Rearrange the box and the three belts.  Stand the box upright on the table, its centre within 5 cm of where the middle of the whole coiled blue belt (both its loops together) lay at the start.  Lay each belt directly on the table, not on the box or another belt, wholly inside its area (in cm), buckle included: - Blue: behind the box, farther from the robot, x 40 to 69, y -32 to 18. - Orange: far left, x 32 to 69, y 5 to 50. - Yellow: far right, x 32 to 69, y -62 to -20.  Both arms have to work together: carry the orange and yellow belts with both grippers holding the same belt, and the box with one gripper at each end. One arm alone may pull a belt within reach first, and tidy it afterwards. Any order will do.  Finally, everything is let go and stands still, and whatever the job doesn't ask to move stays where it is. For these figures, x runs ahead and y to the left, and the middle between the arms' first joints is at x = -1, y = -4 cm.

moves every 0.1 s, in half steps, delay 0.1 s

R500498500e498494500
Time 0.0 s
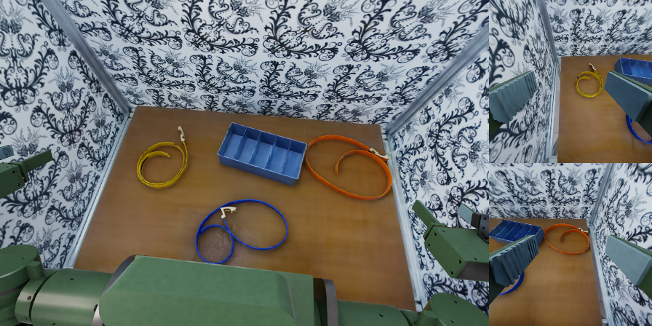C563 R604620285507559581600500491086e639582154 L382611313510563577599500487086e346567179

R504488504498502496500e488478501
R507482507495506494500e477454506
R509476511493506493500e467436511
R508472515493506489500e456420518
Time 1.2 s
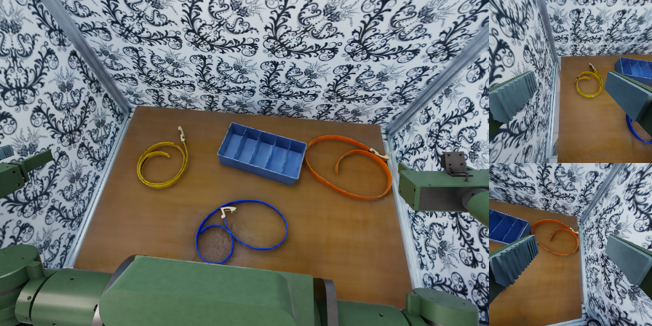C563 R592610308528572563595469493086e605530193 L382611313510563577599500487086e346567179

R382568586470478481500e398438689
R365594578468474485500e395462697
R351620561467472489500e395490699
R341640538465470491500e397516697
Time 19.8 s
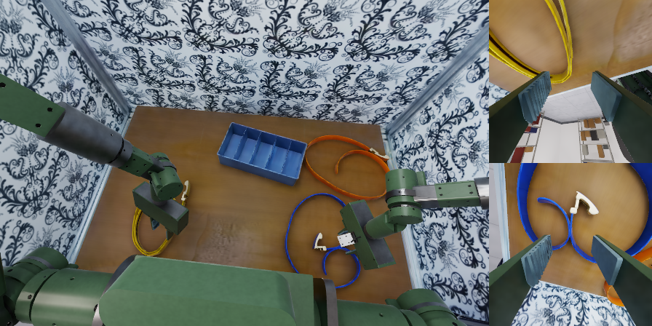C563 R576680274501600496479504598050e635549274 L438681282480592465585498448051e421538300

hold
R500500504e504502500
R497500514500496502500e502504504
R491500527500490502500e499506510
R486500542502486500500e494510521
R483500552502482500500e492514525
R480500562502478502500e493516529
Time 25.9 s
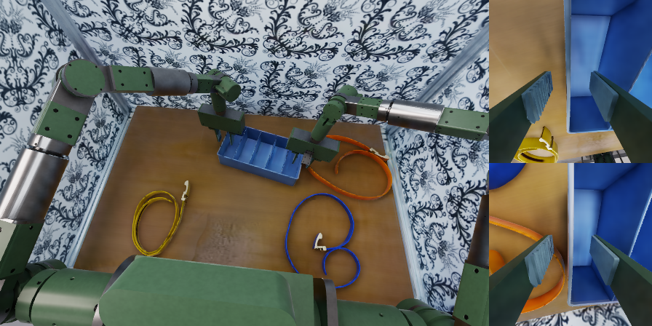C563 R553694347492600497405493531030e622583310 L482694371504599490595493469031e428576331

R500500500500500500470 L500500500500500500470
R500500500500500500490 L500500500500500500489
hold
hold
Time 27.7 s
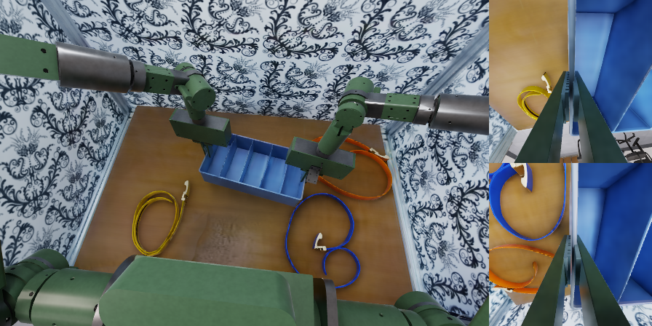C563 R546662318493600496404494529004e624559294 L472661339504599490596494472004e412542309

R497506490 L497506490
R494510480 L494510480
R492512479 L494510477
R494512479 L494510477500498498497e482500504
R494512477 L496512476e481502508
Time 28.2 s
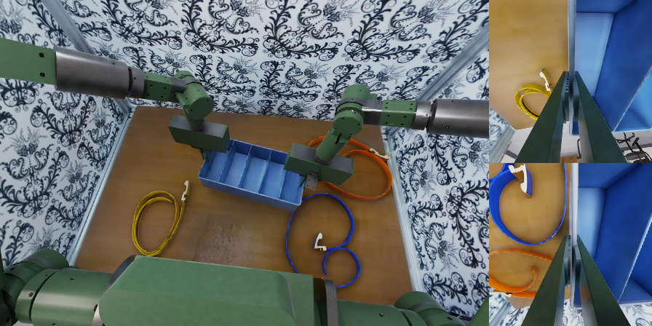C563 R545664314492600496404494528004e623559294 L471664334504599490596494473004e411542308

R494512477 L496512476
R494510479 L494510477
R492510479500498500498 L494510477
R492512479 L494510477
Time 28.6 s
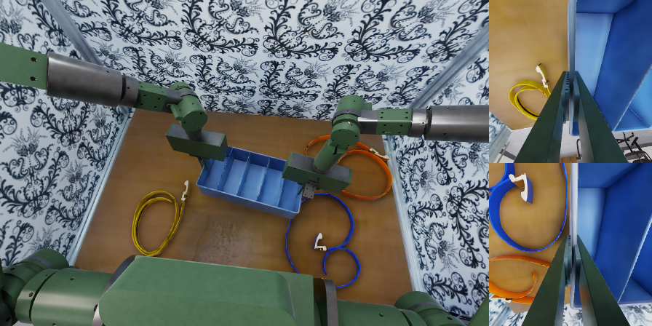C563 R543667308493600496404494528003e622559295 L469666329505599490596493473004e409541308

R494512479 L494512477
R494512479 L494512477500498500497
R494510479 L494510477
R492510479 L494510477e494498499
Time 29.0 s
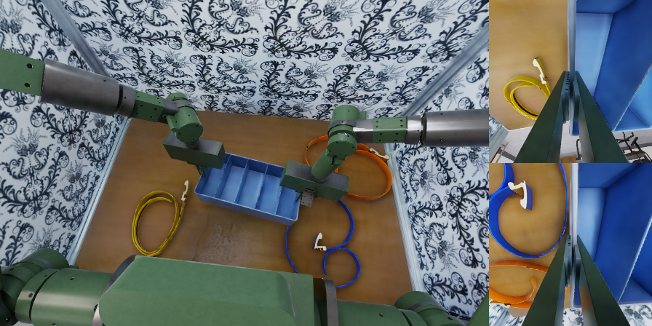C563 R542669304493600496404494527003e620558295 L468669324505599490596493474004e409540306

R492512479500498500498 L494510477e494500501
R494512479 L494512477
R494512477 L494512477
R492510477 L494510477
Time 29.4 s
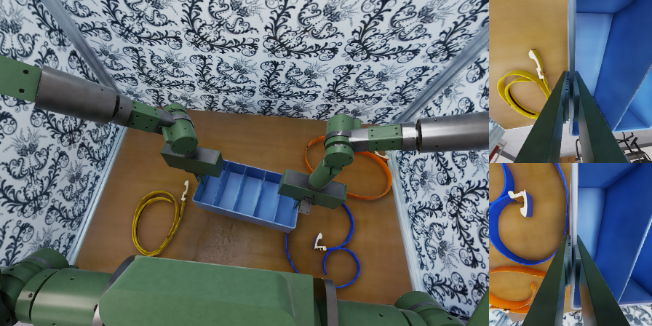C563 R541672299493600495404494527003e618557296 L466671319505599490596493474004e409539305

R492510479 L494510477
R494512479 L494512477500498500497
R494512477 L494512477
R494512479500498500498 L494510477
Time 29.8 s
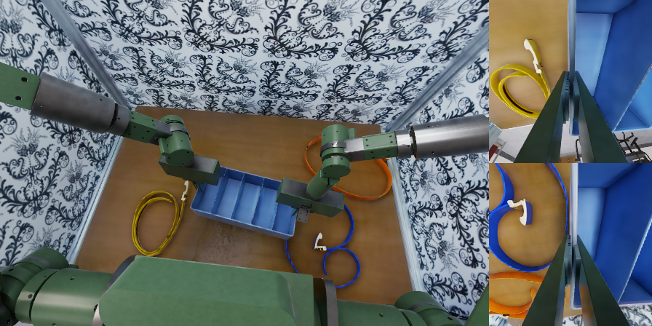C563 R539674294493600495404494526003e615556296 L465673314505599490596493475004e411538303

R492512479 L494510477
R492512479 L494512477
R494512479 L494512477
R494510479 L494510477500498500497
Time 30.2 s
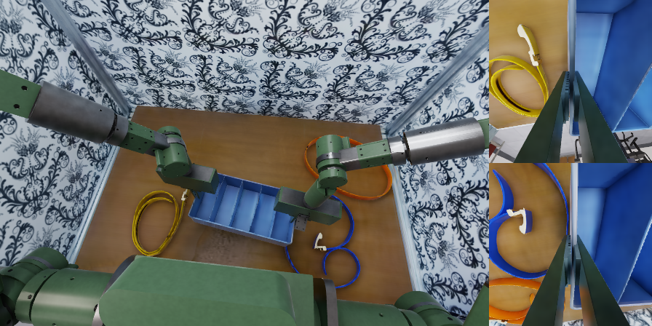C563 R538676289493600495403494525003e611556297 L464676308505599489597493475004e413537301

R492510479 L494510477
R492512479 L494512477
R494512479500498500498 L494512477
R494512479 L494510477
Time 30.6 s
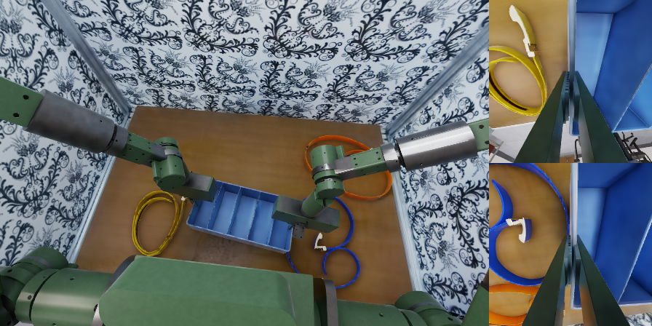C563 R537679285493600495403494525003e606555298 L462678303505599489597493476004e415536299

R492512479 L494510477
R492512479 L492512477
R494512479 L494512477500498500497
R494510479 L494512477
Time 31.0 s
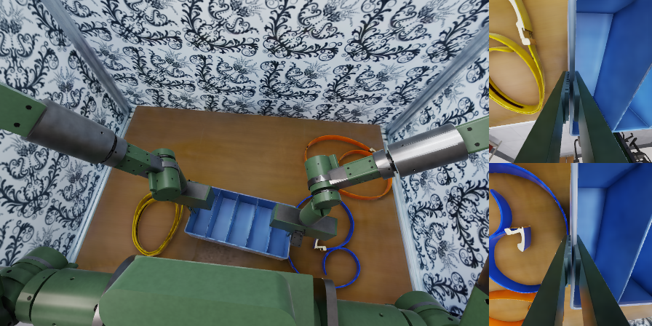C563 R535681280493600495403494524003e601554299 L461681298505599489597493477004e418535297

R494512479 L494512477
R492512479500498500498 L494510477
R495518486 L494518484
R497524494 L497524494
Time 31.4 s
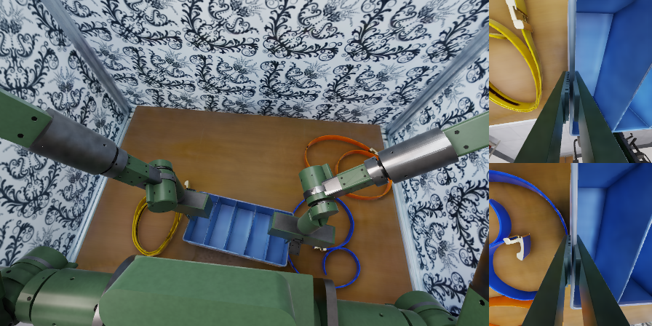C563 R534684276493600495403494524003e596553300 L459683294505599490597493477004e423535295

R500528496 L500528496
R497528494 L499528494
R497528494 L499528494
R498528496 L497528494
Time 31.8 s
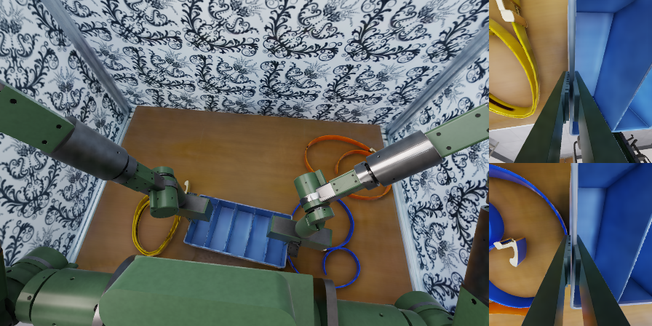C563 R534689276493600496403494523004e590555302 L459689293505599490597493478004e429538296

R500526496 L499526494
R500518498 L500520498
R500514500 L500514500
R498508502500500500528 L500506500500500500527
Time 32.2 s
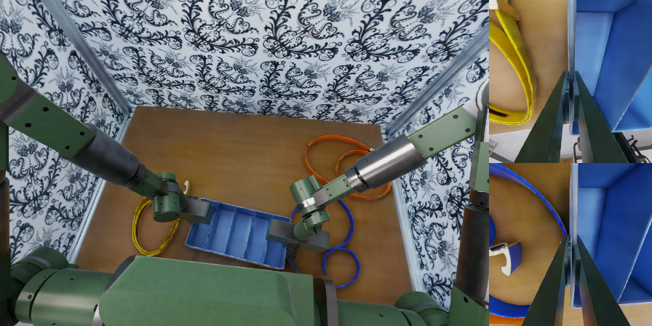C563 R534694275493600496403494523004e586556303 L459693292505599489597493478004e433540297

R500502500500502500528 L500502500500500500527
R502500500500504500515 L500500500500502500515
hold
hold
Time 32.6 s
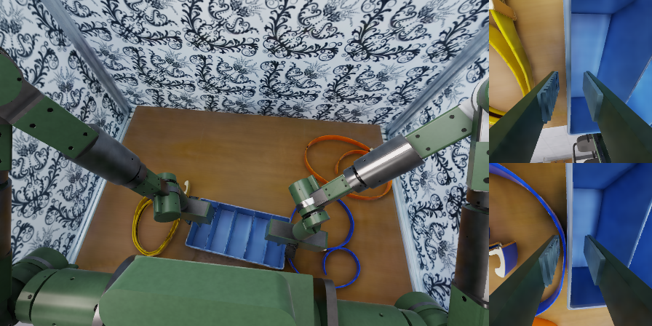C563 R533694275492600496403493522031e586556303 L460694292506599490597492478030e433540297

hold
R502450502500500500520 L498452500500500500520
R500402500500500500520 L498402500500500500520
R518404536502518502540 L533402527500484496500
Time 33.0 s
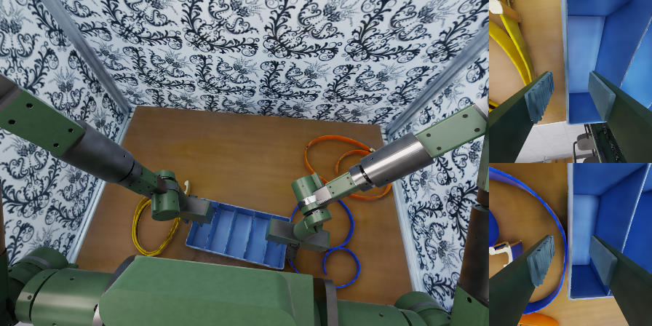C563 R533684274492600495403493522051e595554300 L460684292506599489597492478050e426537296

R539424570502534502535 L565424550497468494495
R548432580500540504519 L576432557495464492495
R546432580500540504500 L574432555493464493500e457508528
R527460548500522502500 L541462530496480496500e472510525
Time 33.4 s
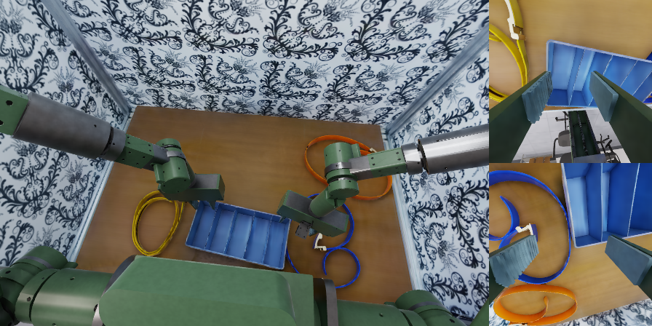C563 R541669290489599498412491546086e615550290 L474668302513598488599487504047e414533295

R507490511500506502500 L509492507
hold
hold
hold
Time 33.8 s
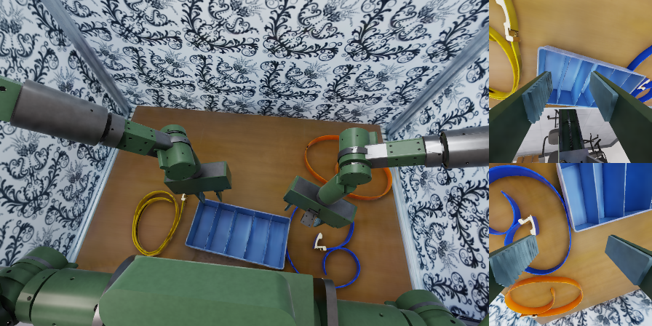C563 R542667292489599499413491548086e620550287 L476667304514598489599486506047e412534297

hold
R503502508498508500500e500500500
R505510532494526503500e506504501
R514520565489550507500e516512502
R532532599487572511500e524516504
R559544631487590511500e530520503
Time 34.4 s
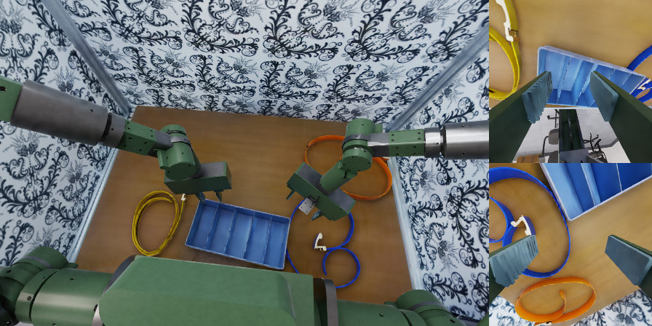C563 R546671305483599497435491576086e623552287 L476667304514598488599486506047e412534297

R594554655491600511500e532522503
R637562667497604508500e532522501
R677562667502604504500e532522501
R706554654506598499500e530520501
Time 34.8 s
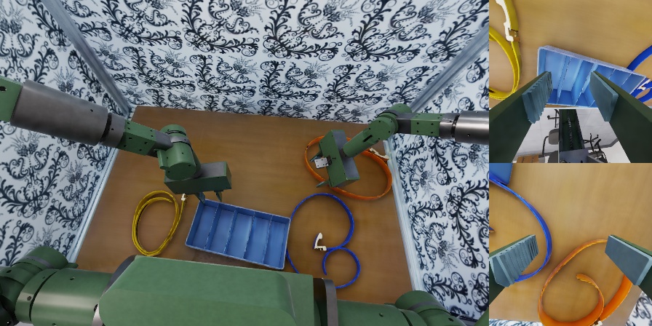C563 R573683340479597510507491599086e629556288 L476667304514598488599486506047e412534297

R718544627510586495500e526518499
R705530596513572493500e520514500
R665518564511554493500e516510498
R602508536508530495500e510508499
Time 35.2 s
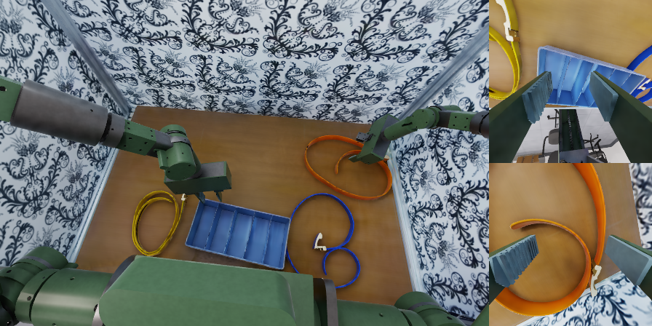C563 R615690362493596526557482580086e634559288 L476667304514598488599486506047e412534297

R537504512502510500500e504504500
R506500501
hold
hold
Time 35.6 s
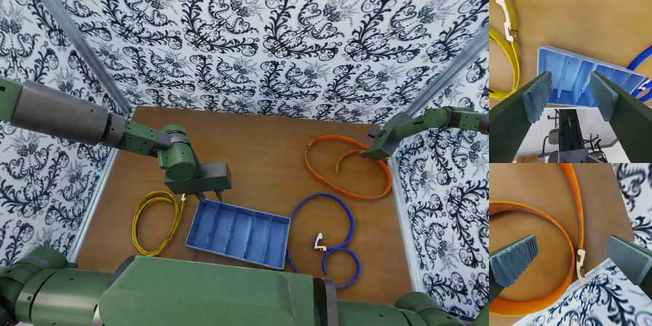C563 R620690364495596528560481578086e635560288 L476667304514598488599486506047e412534297

hold
R498512502
R499524506
R497528508
R497528506
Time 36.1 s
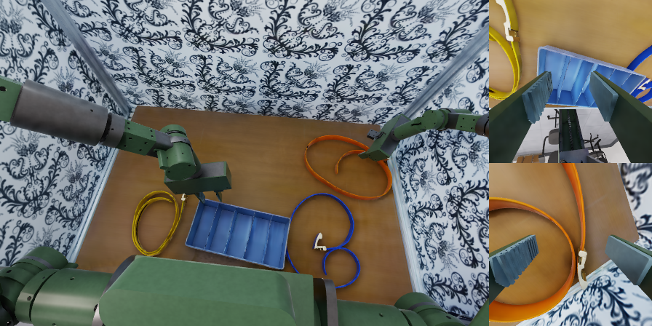C563 R620694364495596527561482577086e635562290 L476667304514598488599486506047e412534297

R498522504e511520507
R499522506502500498500e513522507
R501524508
R499528506
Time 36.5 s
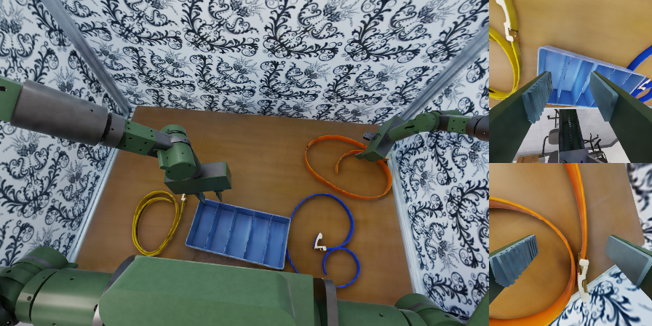C563 R619699366495596528560480578086e636566292 L476667304514598488599486506047e412534297

R499526506
R498520504
R498510502500500500460
R500502500500500500460
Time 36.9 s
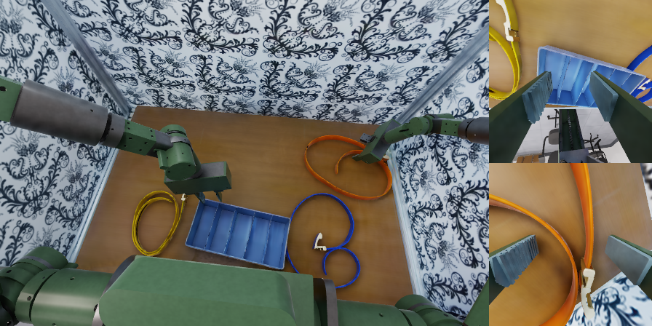C563 R619703367495596528560480577070e636569295 L476667304514598488599486506047e412534297

R500500500500502500460
R500500500500500500460
R500500500500500500461
R500500502500500500479
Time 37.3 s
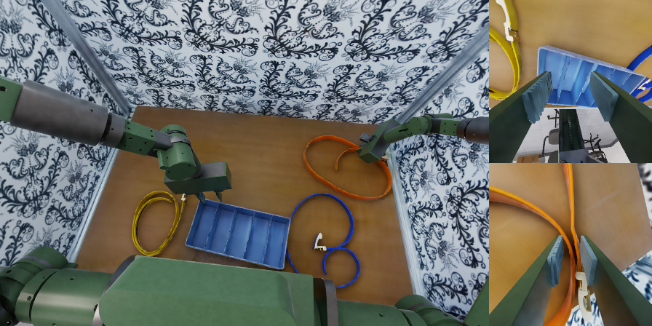C563 R619703368496596529560479577007e636569295 L476667304514598488599486506047e412534297

R500502498498500500494
R500500498500500500494
R500500498500500500494
R465474514
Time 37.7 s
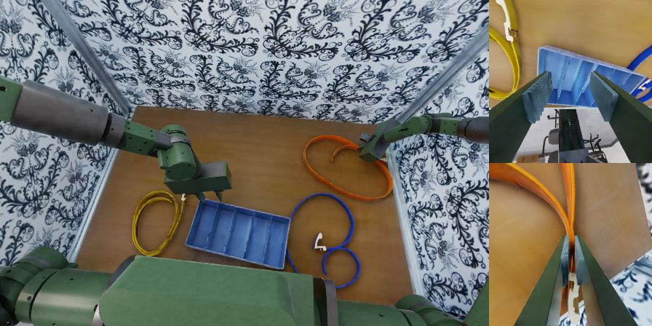C563 R619703368496596529560479577007e634568295 L476667304514598488599486506047e412534297

R430446527
R450462519
R487488507
hold
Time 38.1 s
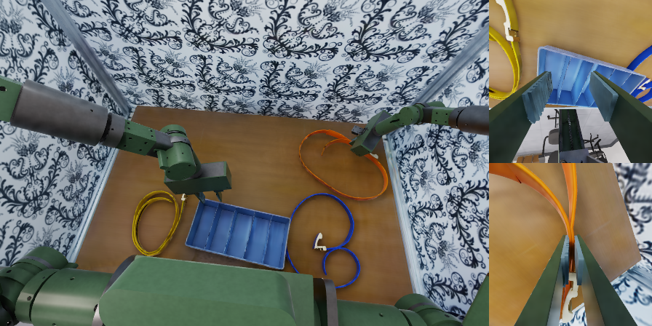C563 R609696371495596528560480578007e629565296 L476667304514598488599486506047e412534297

hold
hold
hold
hold
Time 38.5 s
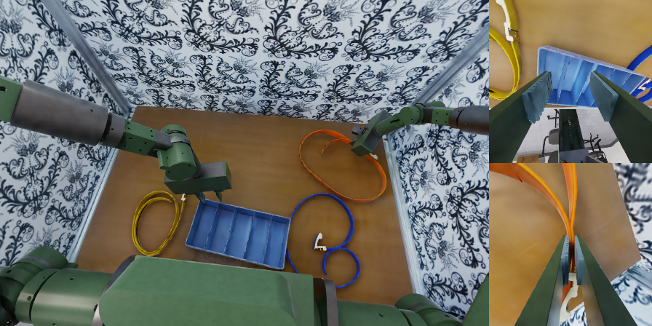C563 R610696371495596528560480578007e626566299 L476667304514598488599486506047e412534297

hold
R474498517e481504514
R403498552498502500495e434514547
R305502580494502503495e375532581
R228510575493502507495e334550591
R195520540489504509495e323562578
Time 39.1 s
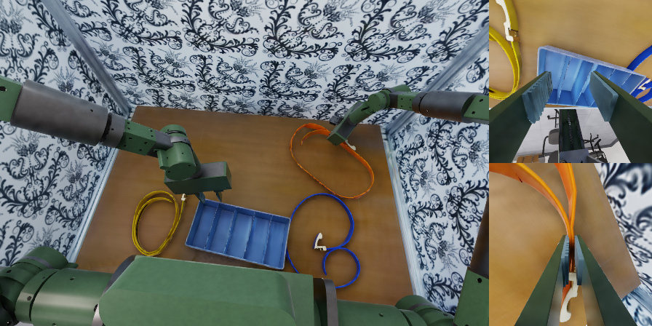C563 R575696385494596526563484576007e608571308 L476667304514598488599486506047e412534297

R221524504489504509495e343562554
R314518486493502507495e396542528
R426510487e457518508
R486504497
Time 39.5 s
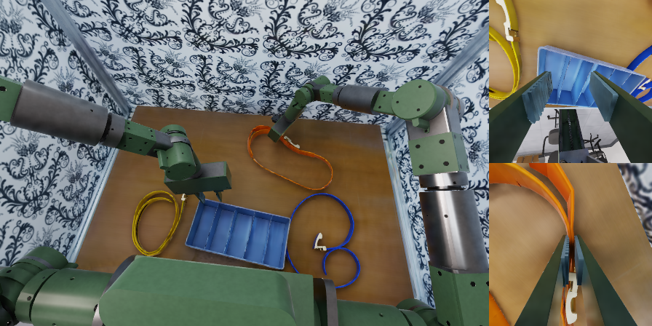C563 R535701384490598519566492575007e585580318 L476667304514598488599486506047e412534297

hold
hold
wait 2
L511504511500496500500e511504505
L538518538500482502500e536520519
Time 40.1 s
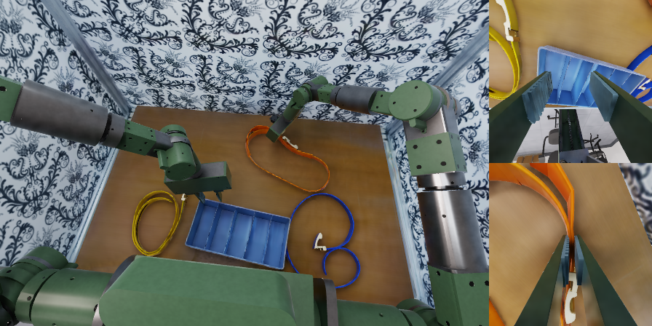C563 R535701384490598519566492575007e584580318 L476667304514598488599487506047e415536299

L571538569502464502500e568540535
L599556589502452500500e593560543
L620570597502446498500e609576543
L632576589502446498500e614588537
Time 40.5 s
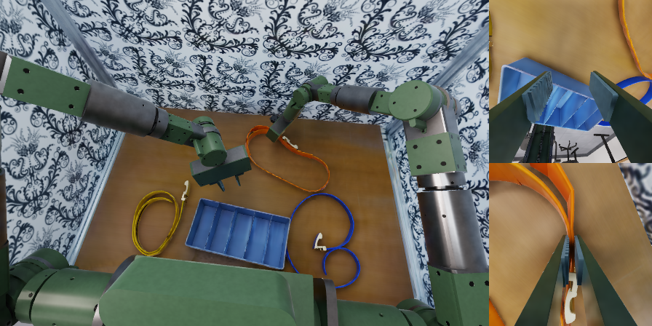C563 R535701384490598519566492575007e584580318 L496677323517598495591487540047e430546305

L634572571502450496500e609590527
L624562552501458492500e594582515
L600550532499468492500e573566505
L562530514500480496500e544542502
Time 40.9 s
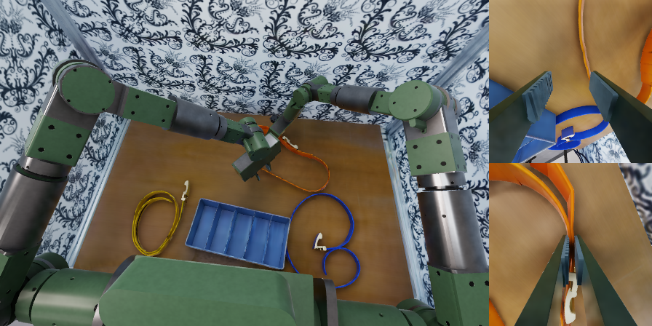C563 R535701384490598519566492575007e584580318 L522690336522597502572482567047e448560310

L524512502500492498500e518518500
L506504499
hold
hold
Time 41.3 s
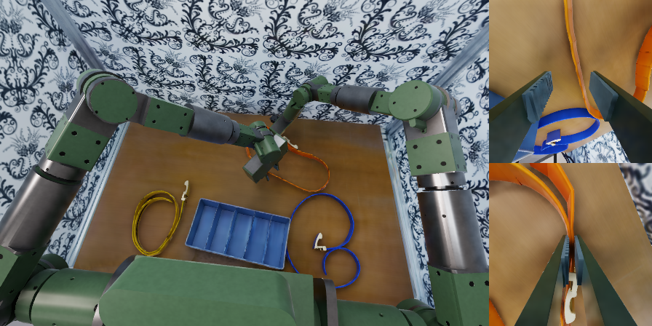C563 R535701384490598519566492575007e584580318 L525692336523597503570482569047e452565310

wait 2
L504510502500500500494
L509522505500502500494
L511526505e502530522
L510528503e500530522
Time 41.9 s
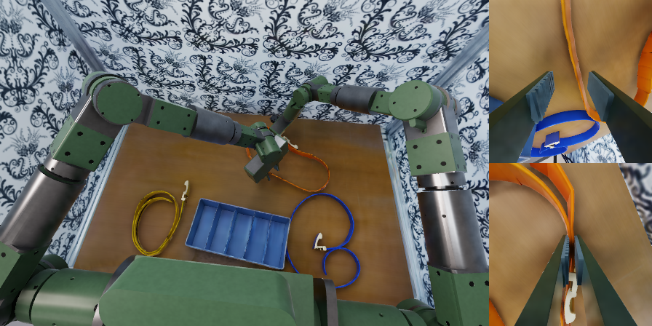C563 R535701384490598519566492575007e584580318 L526695337522597503570482569042e453567311

L508522501
L506522503
L509524505
L510526503
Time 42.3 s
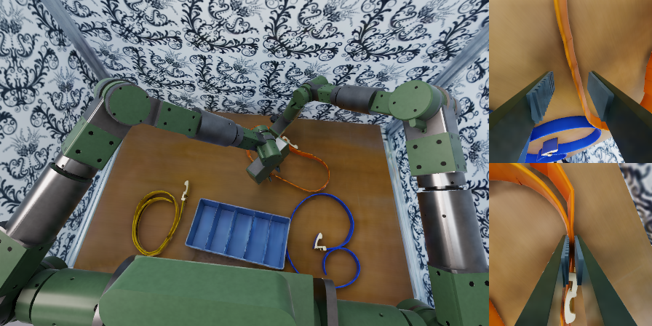C563 R535701384490598519566492575007e584580318 L528700338523597502570482569042e454572314

L510526503
L508522503
L504510502500500500460
L502502500500500500460
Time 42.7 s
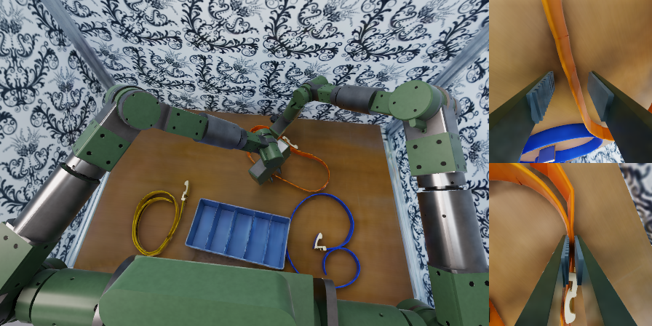C563 R535701384490598519566492575007e584580318 L529704338523597502570482569026e456576315

L500500500500500500475
L500500502500500500494
hold
hold
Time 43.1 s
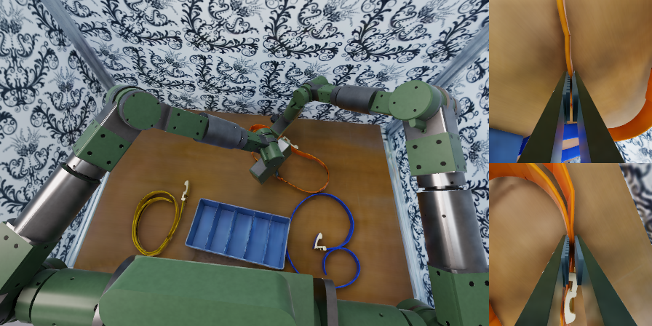C563 R535701384490598519566492575007e584580318 L530703339524597503570481569003e455576315

hold
R488472503 L465472510498510502499
R476444504500502504495 L428446521498518504499
R468434505501504506495 L417434530500518504499
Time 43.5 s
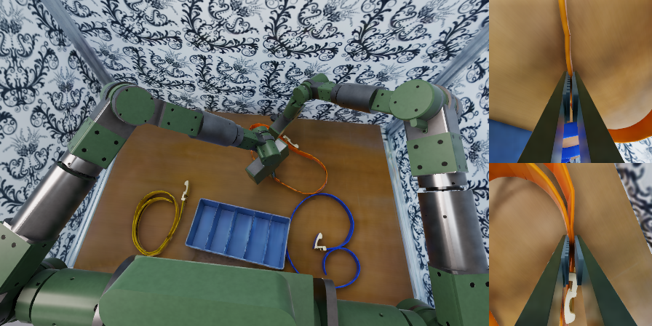C563 R533696385489598519566493575007e584578317 L522699340521598500575484564003e449573317

R470434505500504504495 L418432528500520504499
R470434505500504504495 L417432530498520504499
R470434505500504504495 L417432530498520504499
R471432507500504504495 L416434528500520504499
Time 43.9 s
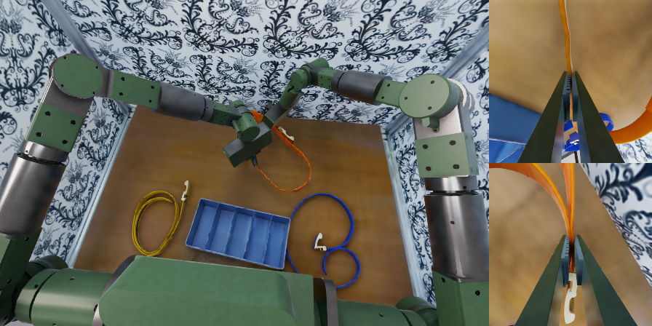C563 R527682386487597519569495572007e582572314 L505685346518598496585486551003e432563321

R469432507500504504495 L416434528500520502499
R468434505500504504495e499486492 L416434528498520502499e429460493
R468434505500504504495e501490494 L416434528498520504499e436462486
R470436505500504504495 L418432528500520504499
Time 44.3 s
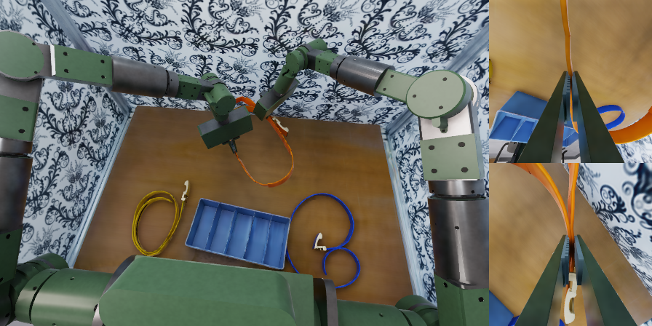C563 R520668387485597520571497571007e580568312 L487672352514599493593489536003e416556321

R470434505502504504495 L416432528500520504499
R482462504 L451462517500510502499
R494488501 L486490505
hold
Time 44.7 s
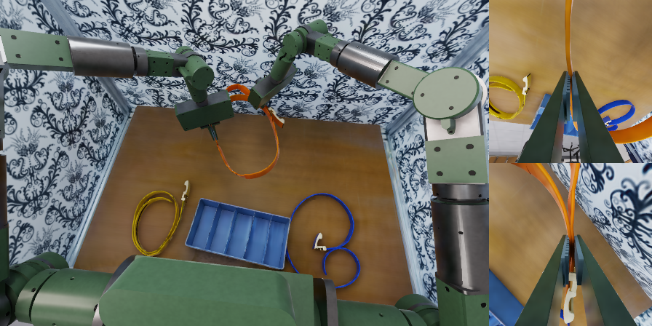C563 R517659388484596521572497569007e578566310 L476663356512599493596491528003e406552320

hold
hold
hold
hold
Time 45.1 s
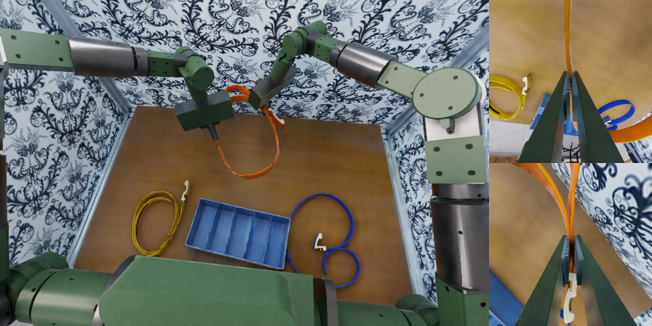C563 R517660387484596521572497569006e578566310 L476663356512599493596491528003e406552320

R492504501 L490502503500502500499
R482506500500502502495 L479504506500504502499
R478506500 L473504509
R478506500500504502495 L473504509500504502499
R478508500 L473504509500506502499
